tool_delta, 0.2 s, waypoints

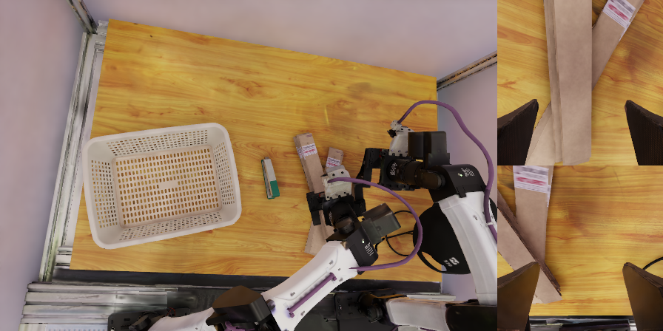R 489 706 68, 2 97 22, 100 -1 -4, 84. L 372 732 11, 12 80 59, 91 -32 25, 84. Camera 827, 19 97 14, 98 -19 0

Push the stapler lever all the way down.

R500500500500500500501 L526471482504502496501
